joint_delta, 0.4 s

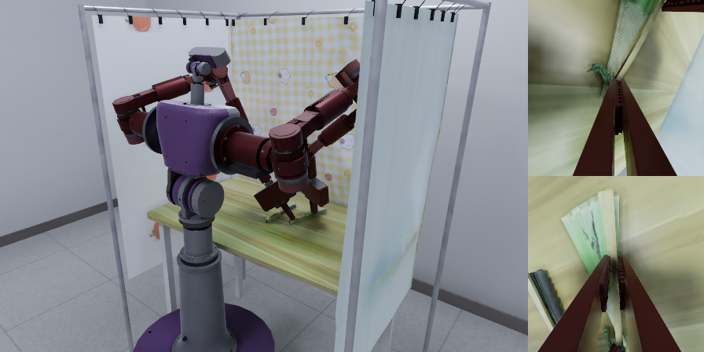R joints 22 86 -41 -100 -99 -47 -60, 491 -154 34, 28 5 -96, -33 -93 -14, 7. L joints 158 -110 -112 -87 59 14 77, 381 -115 32, 20 -57 -79, 28 -75 61, 0. Camera -810 -966 741, 72 60 -34, 64 -77 0

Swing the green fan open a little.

R504502496474506439710495 L498497498501497488497500
